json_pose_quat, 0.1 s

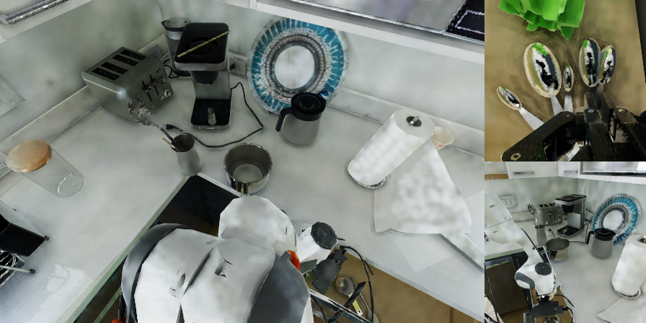R 331 -226 -147, -5 3 -100, -74 67 6, 11. Camera 175 -42 763, 56 3 -83, 4 -100 0
{"arm": {"position": [0.331, -0.226, -0.147], "rotation": [0.018, 0.403, -0.915, -0.025], "gripper": 0.011}}

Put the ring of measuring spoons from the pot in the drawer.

{"arm": {"position": [0.339, -0.231, -0.144], "rotation": [0.012, 0.402, -0.915, -0.026], "gripper": 0.000}}
